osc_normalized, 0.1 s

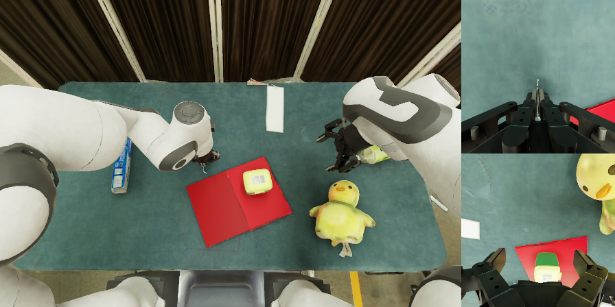R 421 -309 162, -6 39 -92, -99 -16 0, 85. L 439 68 27, -1 0 -100, -1 -100 0, 1. Camera 139 -31 851, 38 0 -93, 2 -100 0

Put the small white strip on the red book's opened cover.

[0.000, 0.000, 0.000, 0.000, 0.000, 0.000, -1.00, -0.094, -0.028, 0.081, 0.003, -0.004, 0.002, 1.00]
